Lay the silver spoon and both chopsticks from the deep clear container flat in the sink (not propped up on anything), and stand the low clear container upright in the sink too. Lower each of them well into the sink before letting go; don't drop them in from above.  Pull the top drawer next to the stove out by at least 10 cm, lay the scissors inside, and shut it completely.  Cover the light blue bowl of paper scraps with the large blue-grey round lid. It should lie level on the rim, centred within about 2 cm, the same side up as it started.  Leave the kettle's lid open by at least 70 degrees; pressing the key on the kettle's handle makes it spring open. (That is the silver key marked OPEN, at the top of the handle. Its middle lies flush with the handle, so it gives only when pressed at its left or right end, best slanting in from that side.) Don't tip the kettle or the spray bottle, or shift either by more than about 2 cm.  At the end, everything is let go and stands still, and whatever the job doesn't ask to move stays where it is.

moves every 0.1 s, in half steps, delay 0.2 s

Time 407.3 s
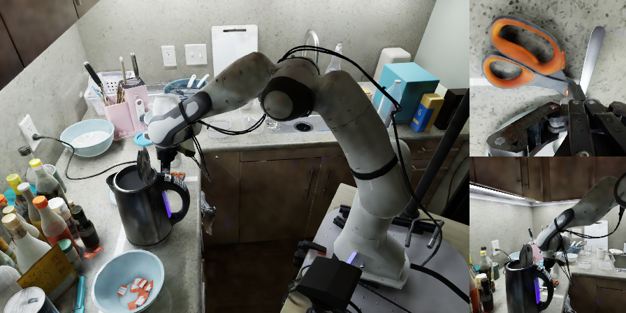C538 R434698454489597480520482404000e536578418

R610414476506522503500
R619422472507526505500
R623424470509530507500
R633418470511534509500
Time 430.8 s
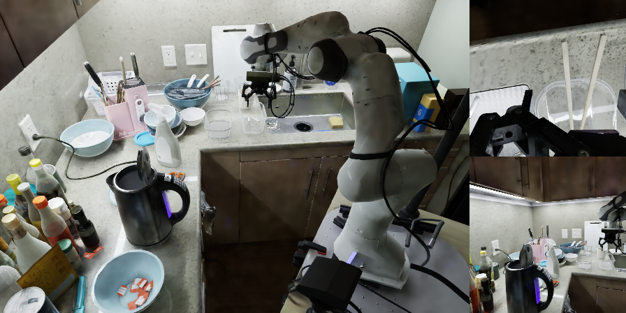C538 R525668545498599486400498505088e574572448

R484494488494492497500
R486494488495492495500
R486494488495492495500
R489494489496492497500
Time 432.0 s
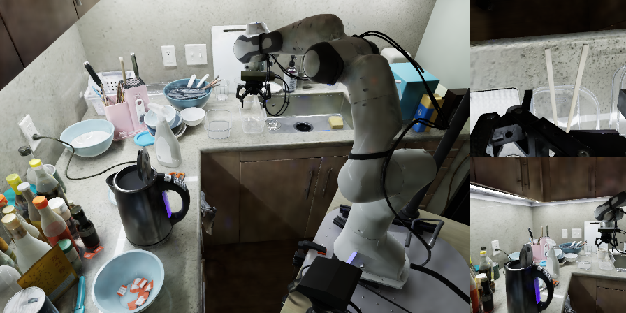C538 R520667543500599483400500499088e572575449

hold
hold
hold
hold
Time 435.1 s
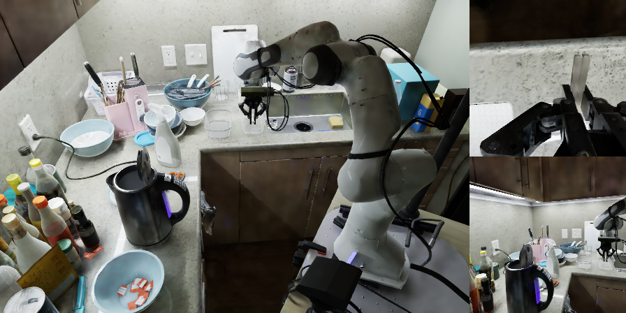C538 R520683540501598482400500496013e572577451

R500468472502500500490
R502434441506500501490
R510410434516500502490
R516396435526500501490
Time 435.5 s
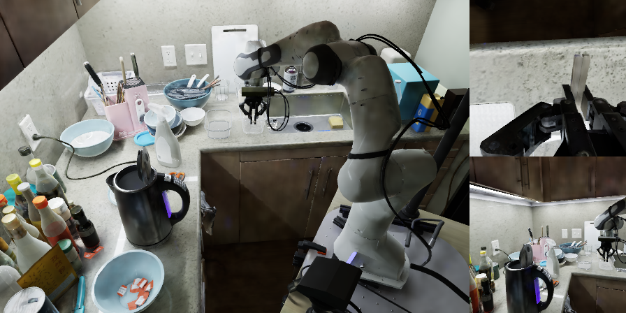C538 R521682539501599483400500496013e572575450

R524398452536502501490
R534410467542504500490
R550434497540504499490
R564456524534502500490
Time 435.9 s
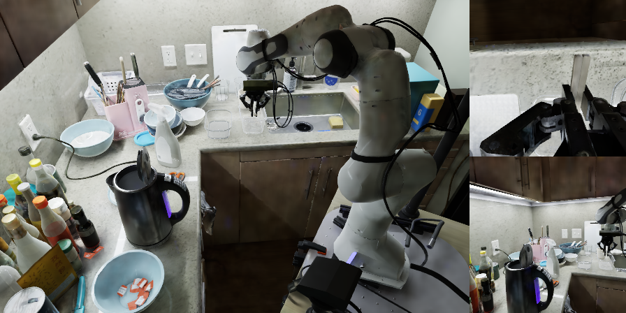C538 R521668535499600497400499495013e575563438

R552478525522502499490
R550496544512502498490
R548506558508500499490
R550508576506498499490
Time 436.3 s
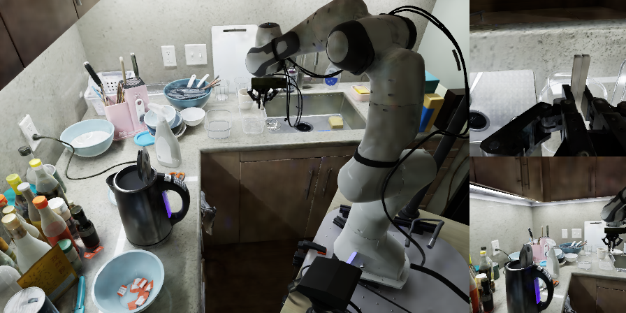C538 R529660537499599514400500496013e579555428

R535508564
R534510574
R531510583504496499490
R532510593504496499490
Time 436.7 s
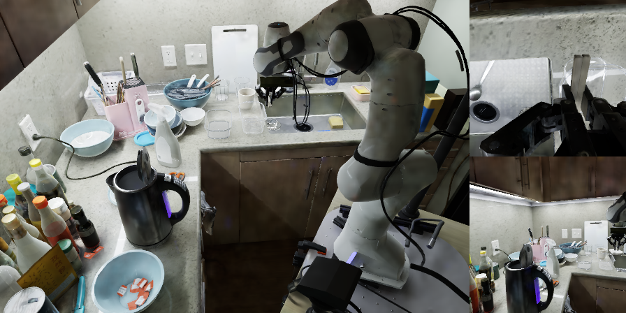C538 R538660543500599516400500496013e581556429

R525510581
R522510576502496500490
R517510568
R515508565502496502490
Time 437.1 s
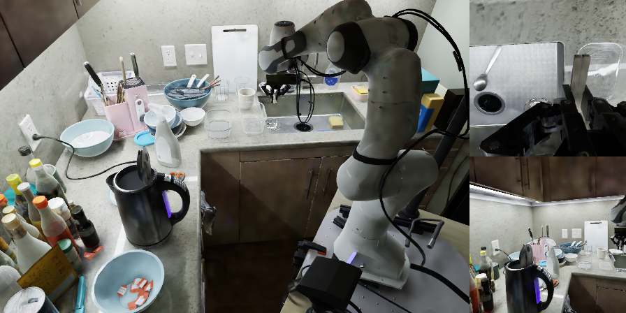C538 R544661551500598518400501495013e582558433

R512508559
R509508553
R504508548
R502508544
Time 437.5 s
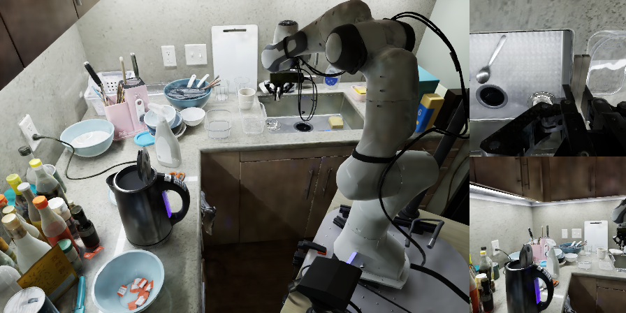C538 R548661557500598519400501494013e583560437

R502506542
R501506540500498502490
R503506538
R500506532
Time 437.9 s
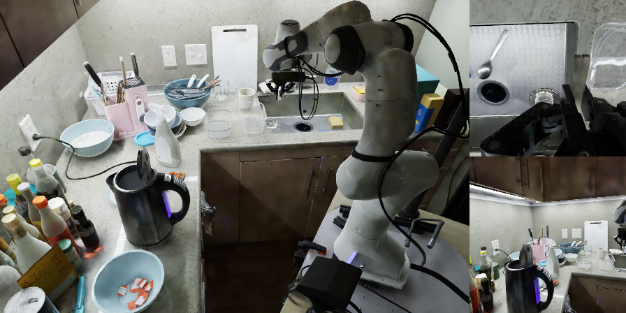C538 R549661561499598520400501494013e583561439

R496506529
R493506525
R493506523
R493506523
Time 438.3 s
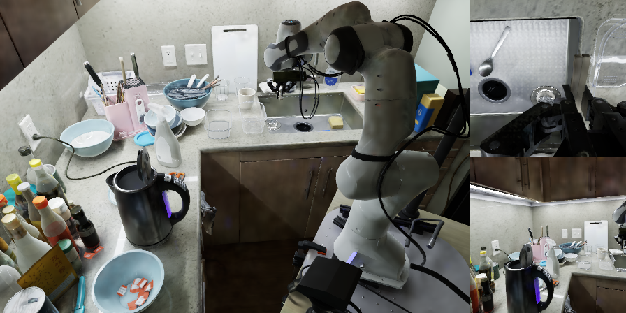C538 R550662562499598521400501493013e583562440

R493506521
R492506519
R494504513
R495500507
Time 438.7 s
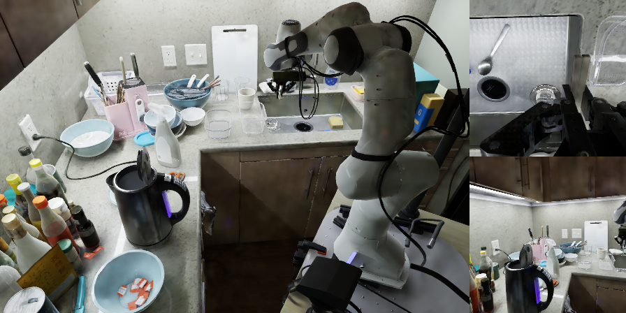C538 R550662564499598521400501493013e583563441

R494496501
R496494497
R497494494
R499498494
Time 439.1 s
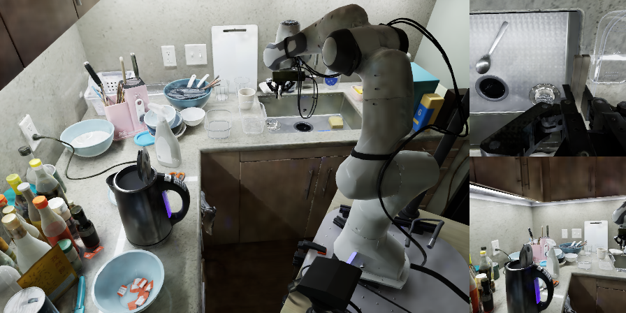C538 R550663566499598520400500493013e583565443

R499500494
R501500494
R501500496
R501500496
R501500496
R501500496
R501500496
R501500496
R501500496
R501500496
R501498496
R501498496
R500496498
hold
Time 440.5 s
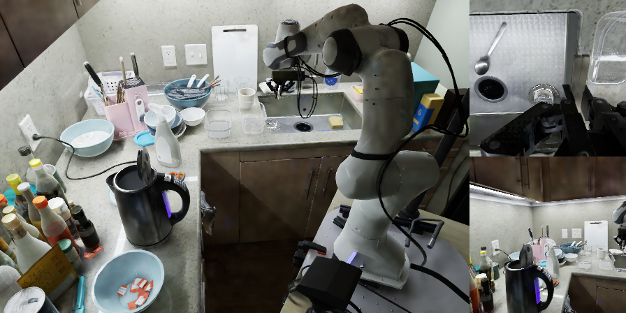C538 R549663565498598520400500493013e583565443

hold
hold
hold
hold
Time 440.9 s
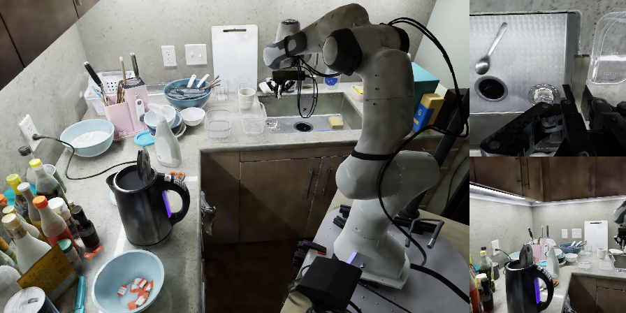C538 R550662565498598520400500493013e583565443

R517514522
R532526544502498500490
R547538566
R541538569
R539550580504496499490
R537558584504496501490
R540566588504496501490
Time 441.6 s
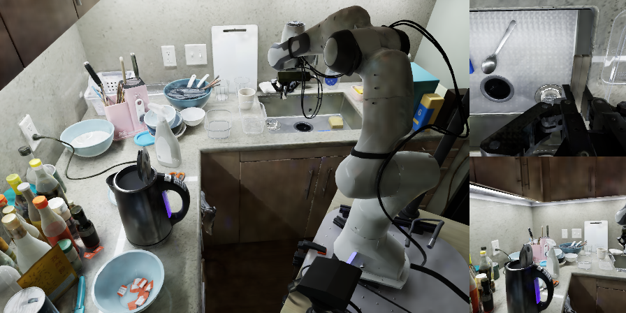C538 R556665569499598519400500492013e585567446

R530554577
R530562573
R529570567
R531580567
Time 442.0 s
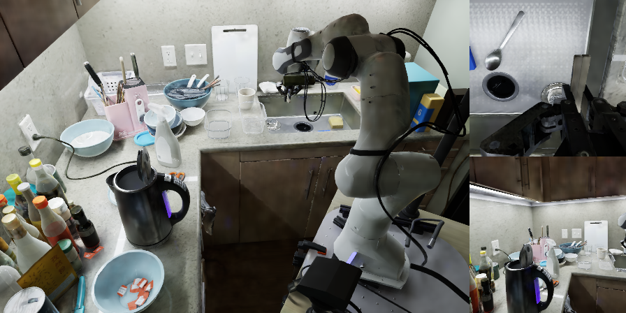C538 R563673576498598519400500491013e587573452

R526570559
R530574561
R530576561506500499490
R534582562506500499490
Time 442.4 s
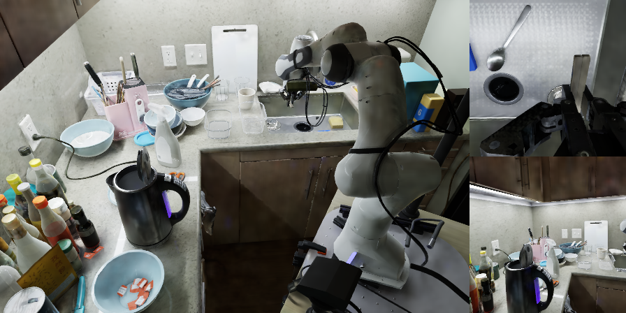C538 R568683581498598519400500490013e588580457

R530572557506498499490
R530578557
R530582557
R532588558
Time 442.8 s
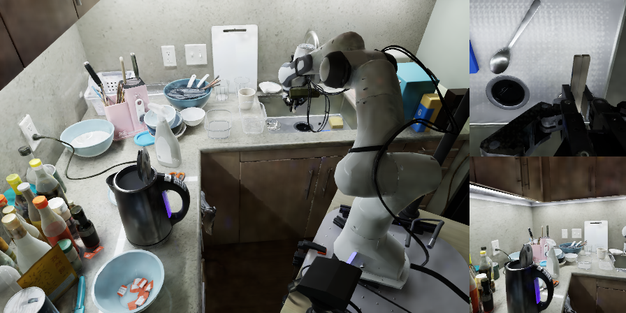C538 R573693585498598519400500490013e590587462

R527576553
R523582551506500499490
R518588548506500499490
R516598546506500499490
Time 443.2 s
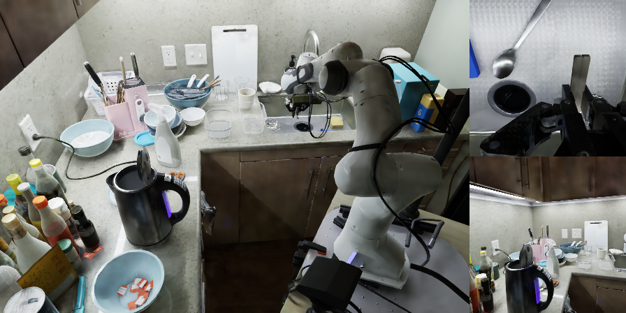C538 R578703588497598519401499490013e592596466

R512582543506500499490
R509586537506500497490
R504590534506500497490
R502600532506498497490
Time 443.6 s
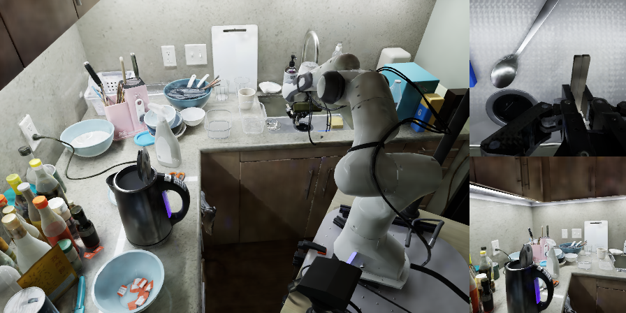C538 R580715591497598519400499490013e593606469

R502586530508498497490
R500592528508498497490
R497596527508498497490
R497590527508498497490
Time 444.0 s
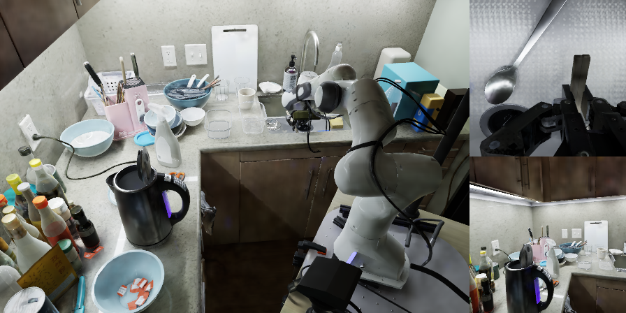C538 R581727591497598519400498490013e593615471

R495580527508498497490
R495568527507498495490
R495546527507498495519
R495528525505498495519
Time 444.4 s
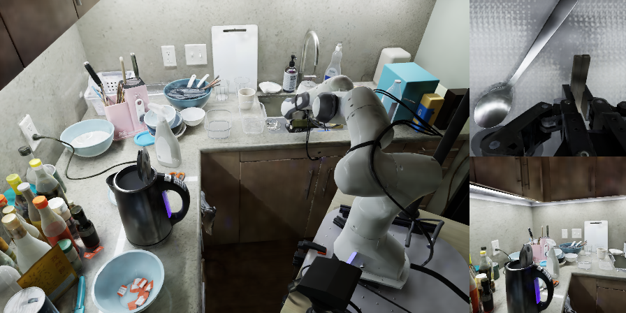C538 R581738592496598519400498490013e593625472

R495516521505498495518
R496510517503498496511
R498510512
R497512510
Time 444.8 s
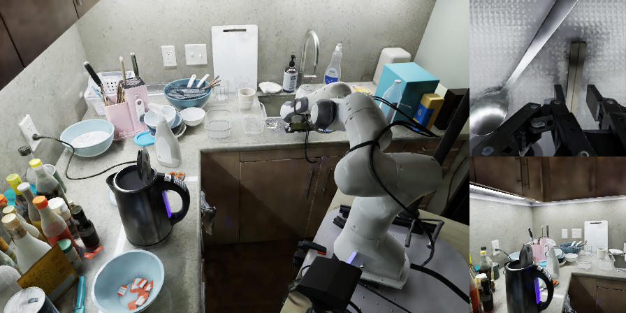C538 R581741593496598521400498490031e592631471

R499510510
R500504512
R501500510
R503500506
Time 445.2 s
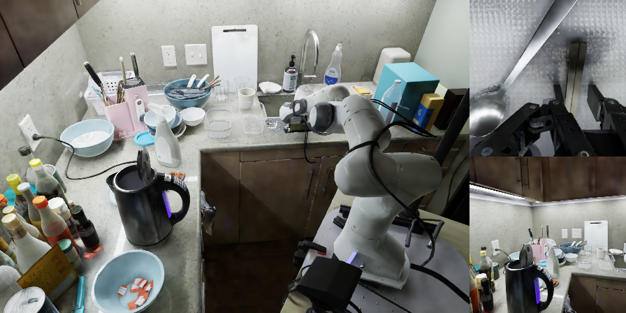C538 R580742594497598521401500489032e592633471

hold
hold
R501452496
R503404492
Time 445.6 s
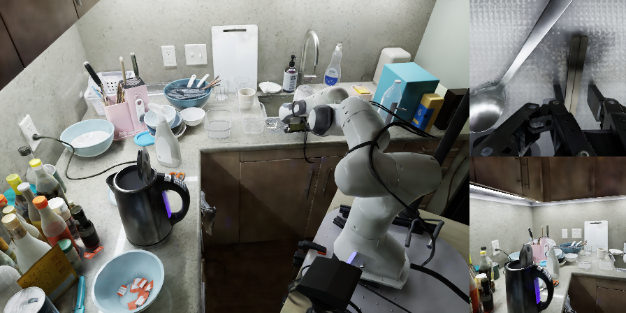C538 R580742595498598522401500489032e591635471

R496362484
R488330471
R491364463
R480370440492506503500
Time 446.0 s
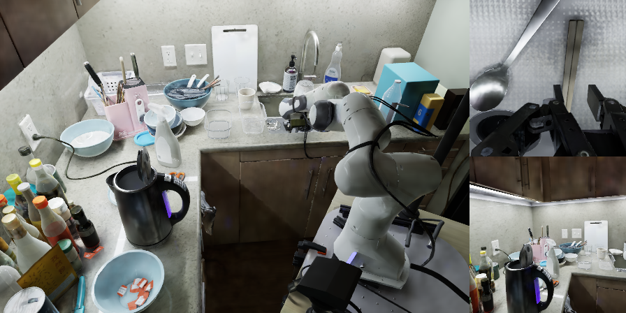C538 R580733597498597524401501489032e591629471

R468374422490506503500
R456366409489508506500
R461392418490506503500
R456384413488506504500
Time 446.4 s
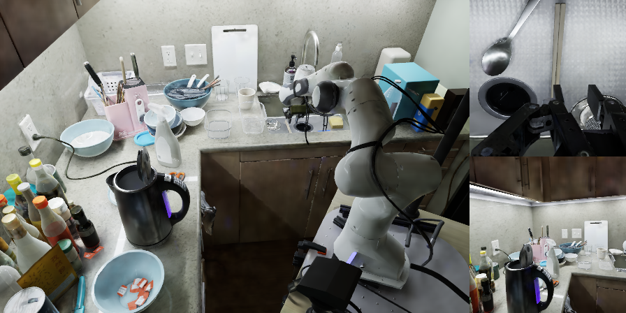C538 R577715596498597524401500489032e590611470

R454378407489506506500
R447364404489506506500
R459392415491504505500
R450396414490504503500
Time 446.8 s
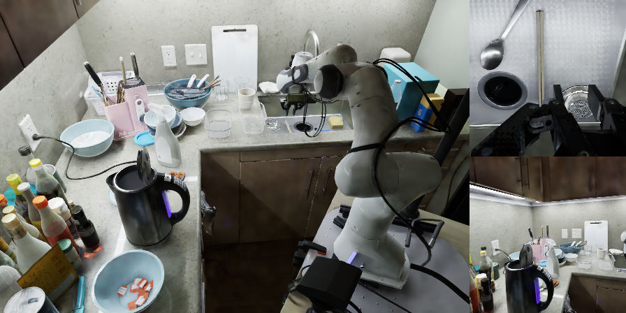C538 R571699591496598522400498491032e588596466

R440402411490504503500
R426418413492506501512
R416428414492506501512
R421444422492504501509
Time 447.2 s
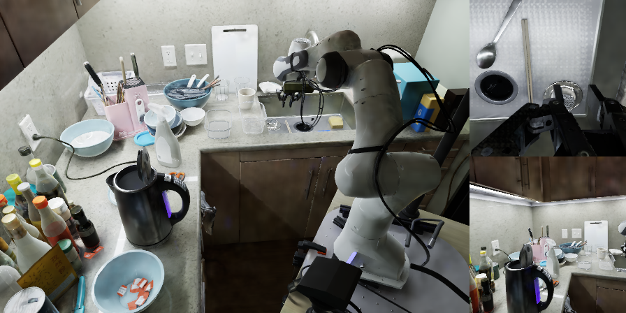C538 R563684585495598519400497493033e586585460

R422462426492504499500
R420474432494504499500
R417482436494504497500
R442486445496504497500
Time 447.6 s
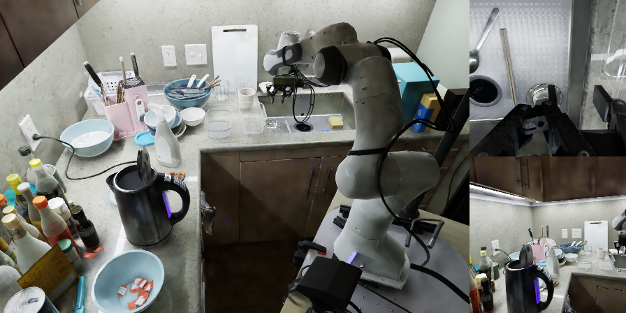C538 R550677579495598517400496494044e582580456

R441486447496504497500
R439486452495504495500
R429486451495504495500
R442484459497504494500
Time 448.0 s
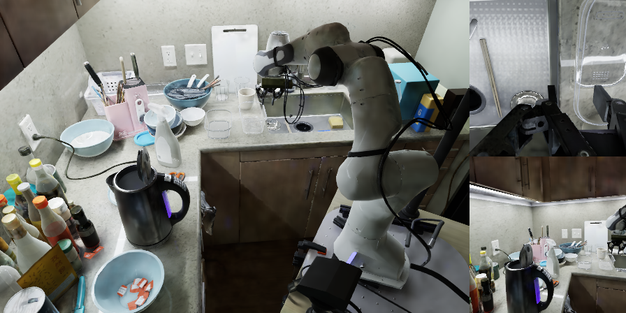C538 R538677574494599514400495495044e578580455

R437486464497504492500
R435488466497504492500
R425490467497504492500
R440494476499502494500
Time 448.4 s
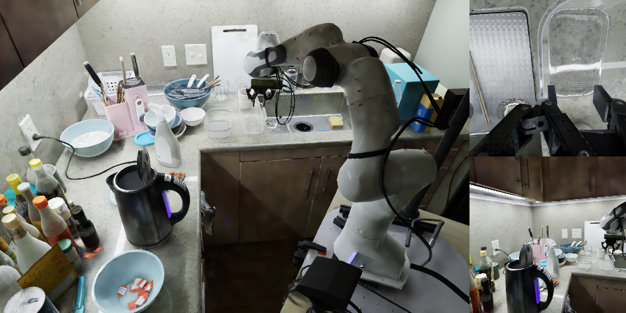C538 R527677569495599512400495496044e573580454

R436496476499502492500
R434498476499504492500
R428496477499504492500
R439496482499504494500
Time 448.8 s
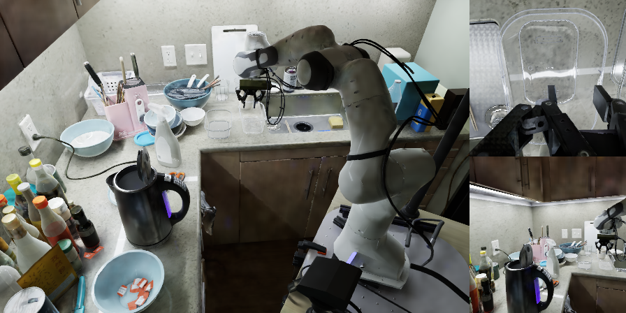C538 R515677565496599510400496497044e569582454

R446494485499504494500
R458494487501504494500
R464494491501504494500
R469494492501504494500
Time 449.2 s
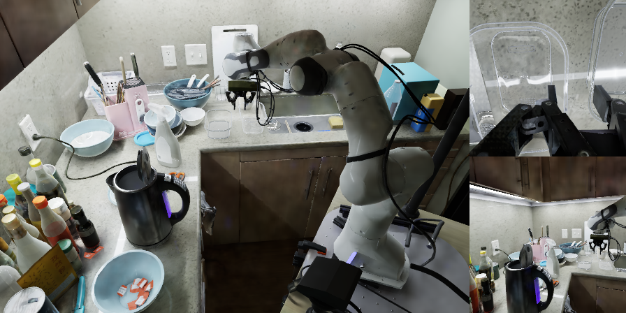C538 R503677562497600509400497497044e563587454

R475492493501504494500
R481492494501502494500
R485492496501502494500
R489492495501502494500
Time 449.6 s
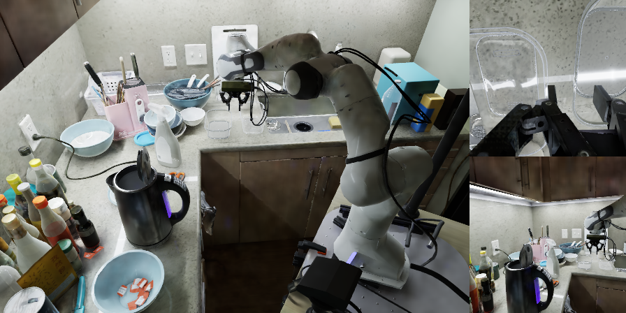C538 R498678560498600508400498498044e561589454

R489492495501504496500
R489492493501504496500
R493490495501504496500
R497490494501502496500
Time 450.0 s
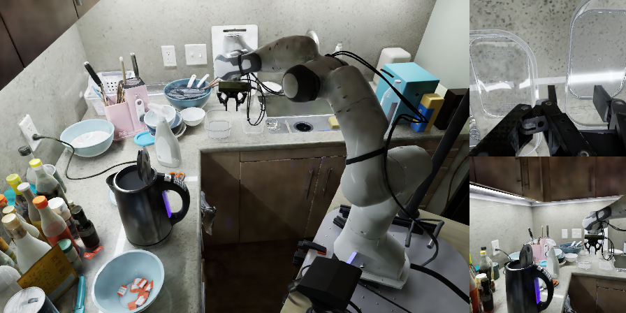C538 R496678560498600507400498498044e559591454

R501490496501502496500
R506490497501502496500
R506490497501502496500
R506490497503502496500
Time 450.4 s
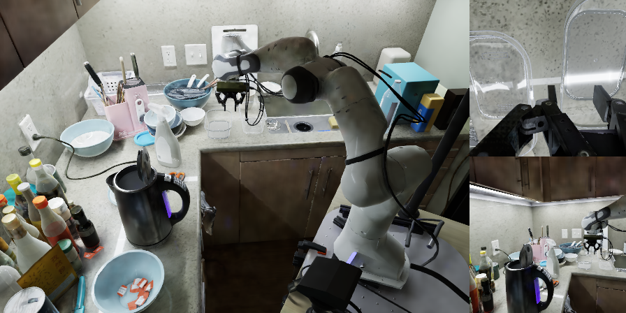C538 R494678560498600507400498498044e559592455

R503492496
R503492494
R503494494
R505494495
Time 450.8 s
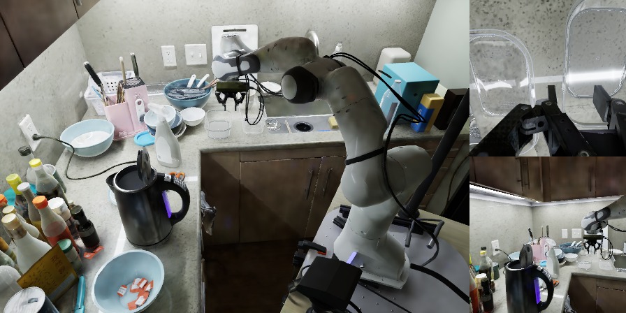C538 R494677560500600509400500499044e559592455

R505494495
R507496495
R505500493
R503502494
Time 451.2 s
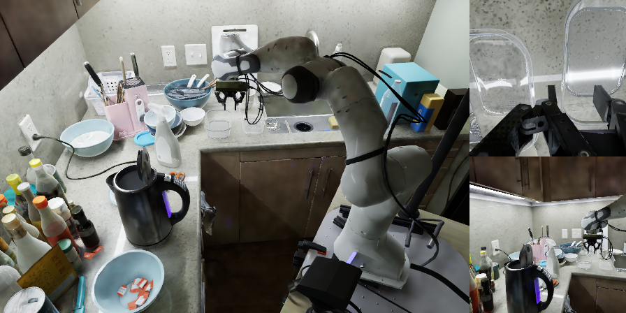C538 R494677560500600509400500499044e559592454

R501502496
hold
hold
hold
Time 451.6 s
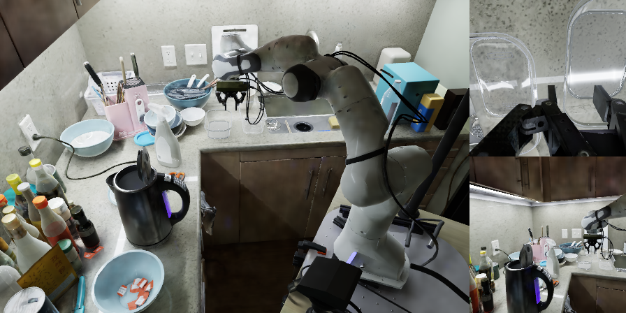C538 R495677559500600508400500499044e559591454

R497500504
R499500504
hold
hold
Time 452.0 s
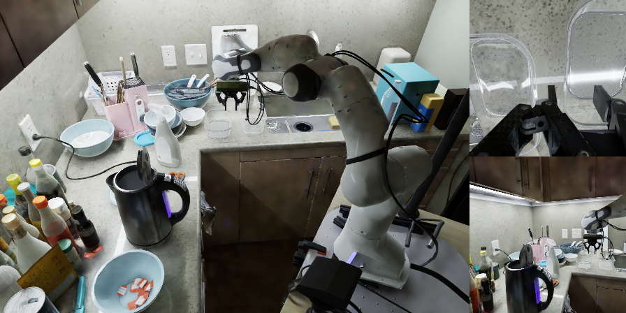C538 R495676559500600508400500499044e559590454

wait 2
R498532502500502500500
R497562504500504500500
R495576507500506500500
R495584509500506498500
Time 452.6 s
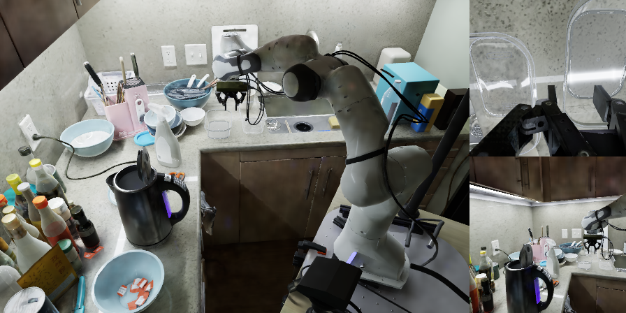C538 R495678559500600509400500499044e559591454

R495582511
R496566513
R496550513
R494530513502502500460
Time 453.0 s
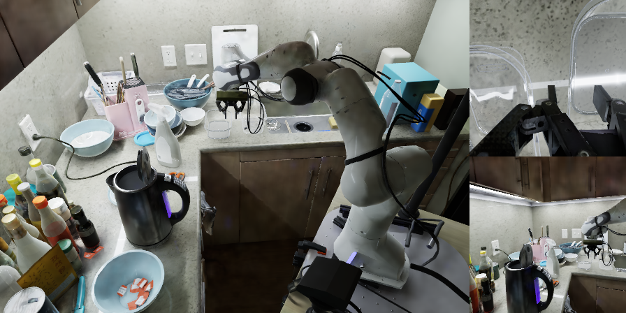C538 R495689559500600507400500501044e559595456

R494514513502502500460
R496506513502502500460
R496504513502502500468
R496504513502502500478
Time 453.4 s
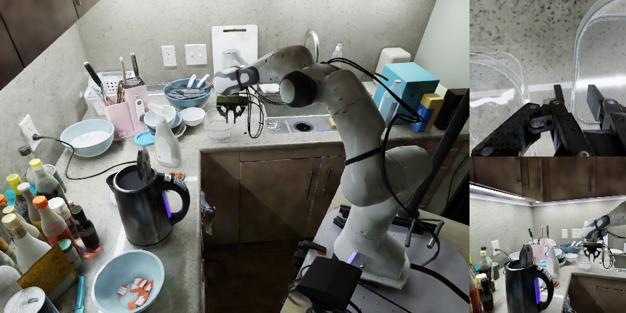C538 R495693558500600507400500501027e558597456

R496504513502502500487
R496506513502502500493
R497508508502502498493
R499510506500502498494
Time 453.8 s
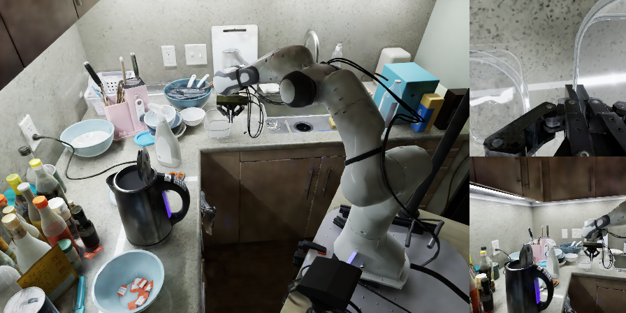C538 R495693559500600508400499501006e558597457

R500510502
R502512498
R501510496
R503510494
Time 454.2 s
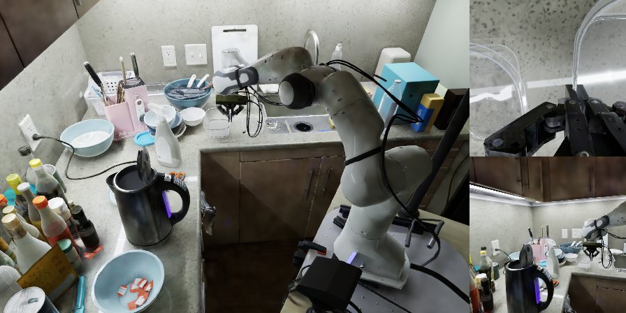C538 R494692561499600509400499502006e558599457

R506482487499500510494
R508454483499498524494
R513422474498498531494
R519392461496494531495
